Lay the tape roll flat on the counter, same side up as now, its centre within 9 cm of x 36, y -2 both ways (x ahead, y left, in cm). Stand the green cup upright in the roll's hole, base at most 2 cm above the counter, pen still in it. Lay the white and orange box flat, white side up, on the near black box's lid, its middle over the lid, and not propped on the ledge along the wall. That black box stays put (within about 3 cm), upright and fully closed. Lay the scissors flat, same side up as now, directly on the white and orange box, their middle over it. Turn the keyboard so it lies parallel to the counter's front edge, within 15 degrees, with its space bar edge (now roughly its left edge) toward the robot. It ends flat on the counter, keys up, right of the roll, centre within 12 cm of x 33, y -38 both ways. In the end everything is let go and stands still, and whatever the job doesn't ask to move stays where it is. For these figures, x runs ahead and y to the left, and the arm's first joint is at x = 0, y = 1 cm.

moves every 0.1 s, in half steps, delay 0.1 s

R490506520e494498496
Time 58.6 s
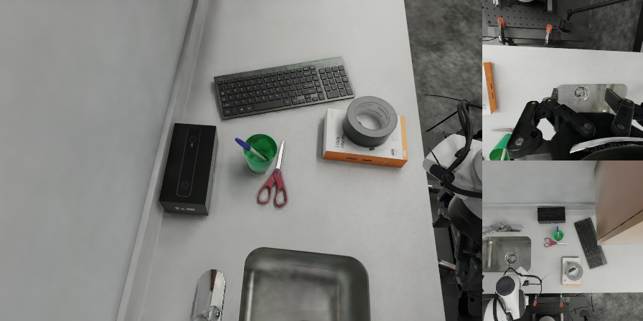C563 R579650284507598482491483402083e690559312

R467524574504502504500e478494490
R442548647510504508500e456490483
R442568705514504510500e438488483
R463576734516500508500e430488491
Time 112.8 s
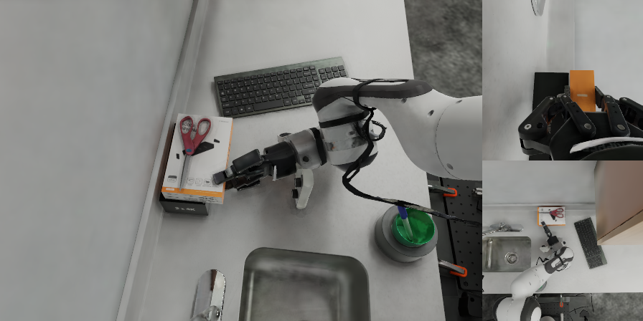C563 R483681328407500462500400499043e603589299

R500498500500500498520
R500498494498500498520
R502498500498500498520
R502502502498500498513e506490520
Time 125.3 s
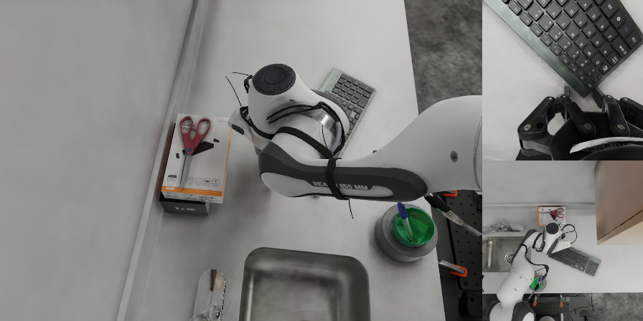C563 R515704347505600501524500403045e606587293

R538496488500488500500
R558496491500486500500
R568498497500486500500
R572498505500484500500
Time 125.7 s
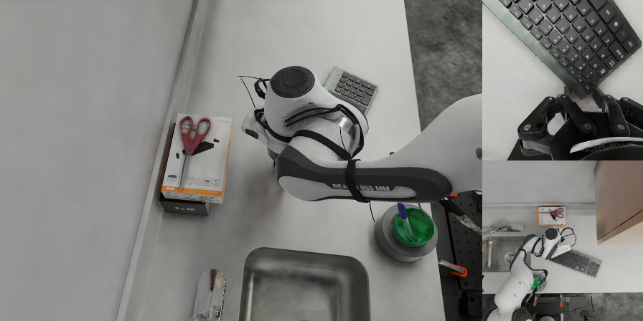C563 R522704345505600501530500405045e611582292

R572496507500484500500
R572496507500486500500
R576500509500484498500
R500500500500500500500
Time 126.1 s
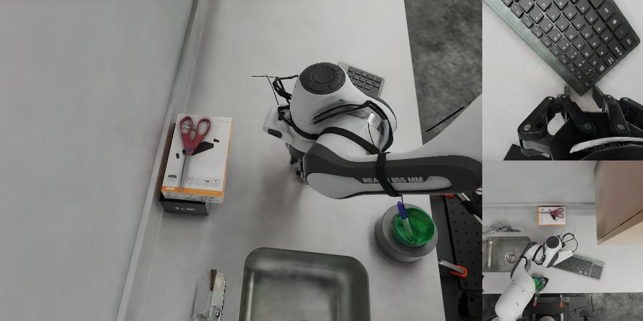C563 R533702346504600502541500409045e618575293

R500500500500500500500
R470498498502492496500
R510510498
R506498500
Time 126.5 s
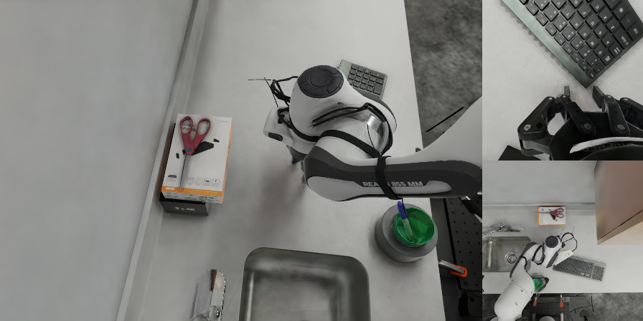C563 R533703346506600503543501410045e618576292

R500496498
hold
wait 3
R508500496498500502500
R514498492496500502500
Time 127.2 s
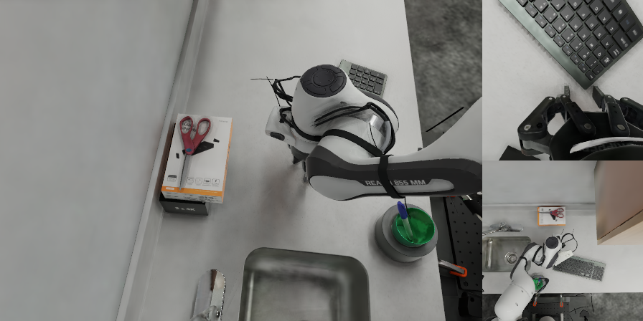C563 R534703346505600503543500410045e619575293

R510504496
R502510500
R502512504
R506510506
